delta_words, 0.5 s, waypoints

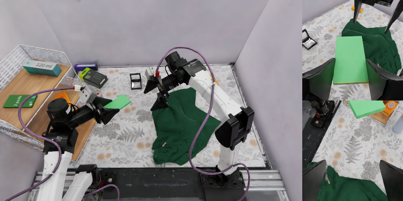R -27 609 402, -87 39 -30, -32 1 95, 92. L -173 579 357, 77 12 63, 64 -8 -76, 56. Camera 903, -2 84 55, 100 3 0

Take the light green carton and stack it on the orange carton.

R left 19 near 8 ccw 1 open 1 L right 33 down 22 near 5 tipaway 5 cw 17 close 41
